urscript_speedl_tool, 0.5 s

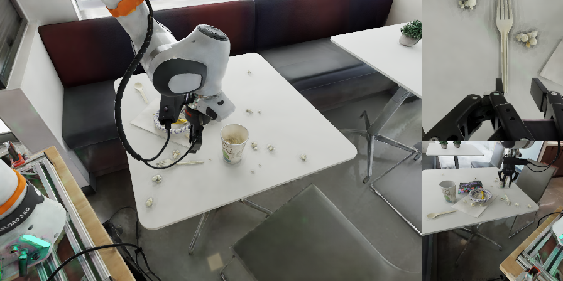R -50 542 460, -17 98 -4, -8 3 100, 38. Camera 624, 1 75 66, 100 -1 0

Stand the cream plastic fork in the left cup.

speedl(in_tool([-0.014, -0.020, 0.014, 0.00, 0.06, -0.03]), a=5)
rq_move(146)
